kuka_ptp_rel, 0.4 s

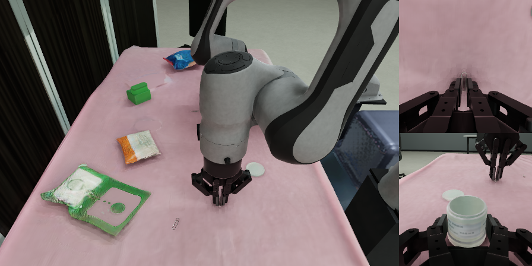R joints 6 39 7 -126 84 111 152, 414 69 25, -19 94 -29, 98 19 -1, 47. L joints -8 17 12 -144 -11 160 51, 456 295 23, -1 -1 -100, -99 -14 1, 7. Camera 481 653 507, 5 -77 -64, -100 -6 0

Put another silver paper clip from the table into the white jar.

R: GRIP(6.8)
L: PTP_REL {A1 -4.18, A2 -6.42, A3 -0.88, A4 -2.41, A5 4.85, A6 -3.52, A7 -5.29}
L: GRIP(0.1)
